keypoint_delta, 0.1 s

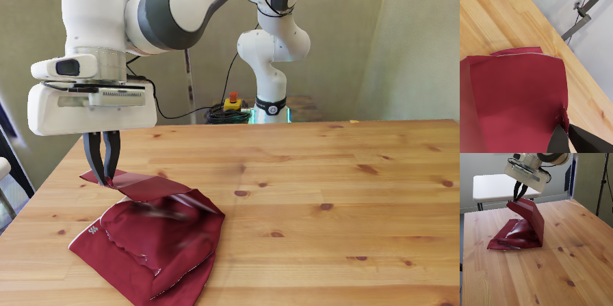R -225 321 399, -3 90 -43, -63 -35 -70, 9. Camera 488, -2 57 82, 100 4 0

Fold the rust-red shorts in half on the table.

R500545438469496493479500508
